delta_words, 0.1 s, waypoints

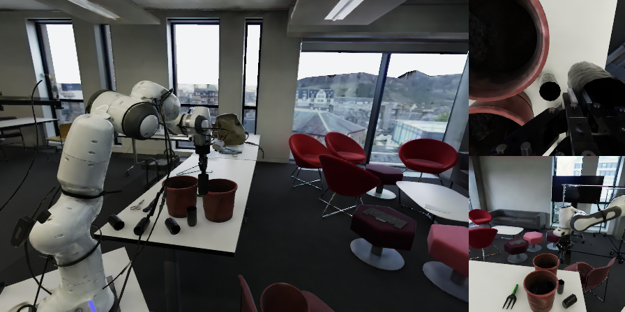R -145 428 1109, 4 100 -5, -8 -5 -100, 6. Camera 735, 1 28 96, 100 -3 0

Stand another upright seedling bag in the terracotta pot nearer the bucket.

R right 26 up 14 away 36 ccw 3 tipleft 3 close 6
